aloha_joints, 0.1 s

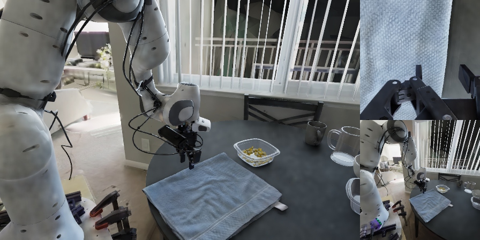R joints 6 27 6 -132 -5 159 13, 509 110 48, 1 0 -100, -5 100 0, 52. Camera 56 -496 594, 52 75 -41, 82 -57 0
[0.104, 0.470, 0.099, -2.310, -0.081, 2.779, 0.229, 0.61]

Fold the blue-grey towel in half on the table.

[0.107, 0.477, 0.098, -2.306, -0.082, 2.780, 0.232, 0.60]
